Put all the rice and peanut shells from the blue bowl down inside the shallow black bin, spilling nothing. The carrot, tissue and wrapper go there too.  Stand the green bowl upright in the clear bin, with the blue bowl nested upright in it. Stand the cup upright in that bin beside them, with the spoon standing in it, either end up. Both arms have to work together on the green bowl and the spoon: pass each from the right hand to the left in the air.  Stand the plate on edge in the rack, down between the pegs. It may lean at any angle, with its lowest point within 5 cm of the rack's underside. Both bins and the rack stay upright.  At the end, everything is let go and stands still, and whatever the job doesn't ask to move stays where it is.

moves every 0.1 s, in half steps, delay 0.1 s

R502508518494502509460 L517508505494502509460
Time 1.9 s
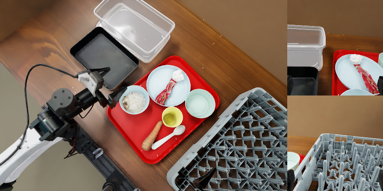C574 R564645232565503576576494436095 L481650312578512562563488423095

R505516535490502518460 L534516511490504518460
R510524552483506528460 L551526514482506530480
R520510556486514531475 L560512519485504533500
R525490563489516531487 L565500525488504533500
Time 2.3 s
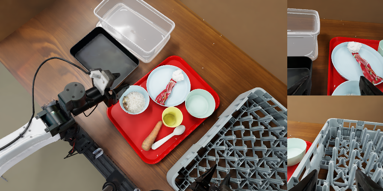C574 R563653239560521577580497440038 L487657313578529556561488422055

R527490563489518531500 L567500529490504533500
R526488568492518531500 L568498530490504533500
R523488573492518531500 L572500529490506533500
R522492578493516533500 L574502528490506533500
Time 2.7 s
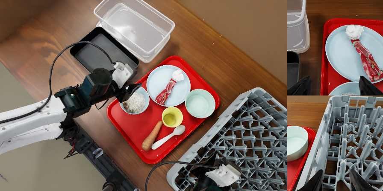C574 R564659250556545569577503436031 L498663316570554547560491420055

R522490580493516533500 L574504528490506533500
R521492582493514533500 L575504529490508533500
R519492586493512533500 L577502530489508531500
R516494589495512534500 L578504529489508531500
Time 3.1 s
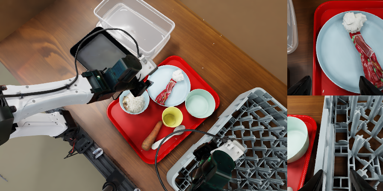C574 R567665260549565558571508430031 L508668319557574536558495419055

R512496593496510535500 L579506528489510531500
R507508593492508537500 L581506526489510531500
R505508595492508537500 L582508527488510530500
R508506595493508538500 L584508526488510530500
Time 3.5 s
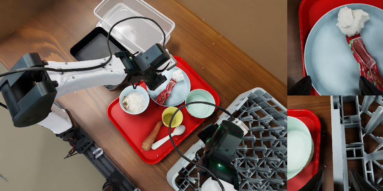C574 R569670271538581545565512425031 L519672322539589523555497417055

R507504590496506535500 L578510523489510526500
R497500583506502531500 L562504516495510517500
R487496568512498525500 L552502512494510514500
R481494554513496521500 L545500511493508513500
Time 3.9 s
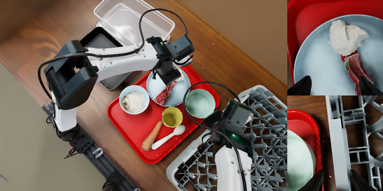C574 R573674278529590532557511419031 L529676326523596514553499415055

R479496550513494518500 L547502512494508511500
R478496548513494518500 L540506508496508510500
R476498547513494518500 L535504504497508506500
R476496547513494515500 L530500501499506504500
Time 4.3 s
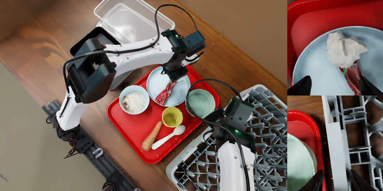C574 R573675279527591531556512418031 L533677327515598509552500414055

R476494544513492515500 L527500501499506504500
R475494543514492514500 L528502503499506504500
R475492543514492514500 L528504503497506506500
R475492543513492513500 L524506501497506506500
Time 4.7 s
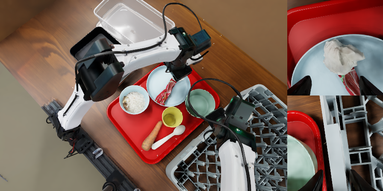C574 R573675279525592531555513417031 L536678328511599507550500414055

R475492543513492513500 L520502500
R475492543513492513500 L516500498
R475494537511492511500 L514498497
R478494529510492510500 L511498497
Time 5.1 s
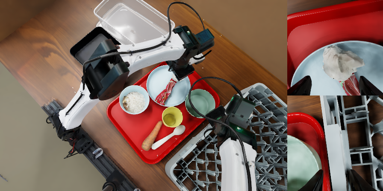C574 R573675282523592533555516418031 L538678329509599506550500413055

R480494520507494507500 L510500496
R482494516506494506500 L510500496
R486494514504496504500 L508500497
R487494513504496504500 L506500497
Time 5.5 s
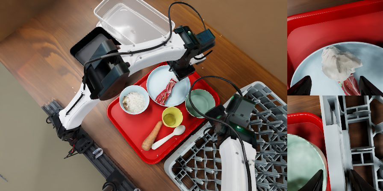C574 R572675283521591535555518419031 L539678329509599506549500413055

R487494513504496501500
R490494510
R493496507
R497496503
